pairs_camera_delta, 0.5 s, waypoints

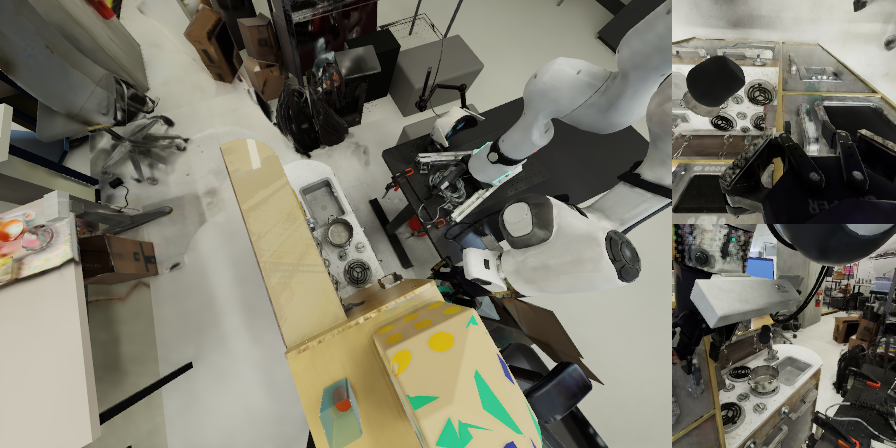R 289 183 548, -29 41 86, 46 85 -25, 44. Camera 986, -1 -27 -96

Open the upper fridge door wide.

position x=-10 y=+12 z=-1 rotation rx=-0.4 ry=-1.5 rz=-0.1 grip=+1
